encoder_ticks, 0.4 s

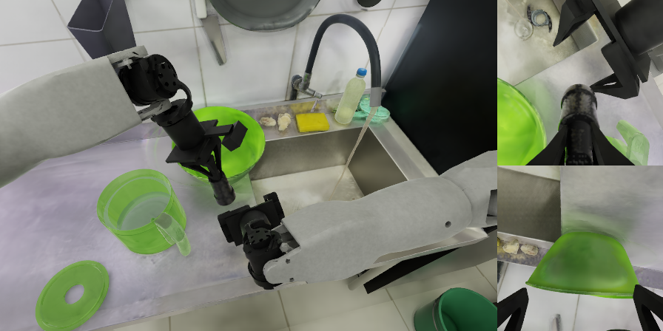R joints -62 -38 96 130 82 8 92, 445 -13 131, 76 -2 -65, -13 98 -18, 88. L joints 86 49 -88 -110 25 30 75, 476 49 249, -20 -35 -91, -88 48 1, 19. Torso joints -246. Base. Head -12 52. Camera 172 47 652, 60 -13 -79, -20 -98 1
1346,1615,3143,3522,2984,2134,3091,88,3026,2602,1041,791,2328,2391,2904,19,-246,0,0,2048,1911,2639

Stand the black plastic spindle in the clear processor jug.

1396,1575,3098,3508,2933,2162,3064,89,3050,2650,1029,783,2303,2396,2932,13,-246,0,0,2048,1910,2639
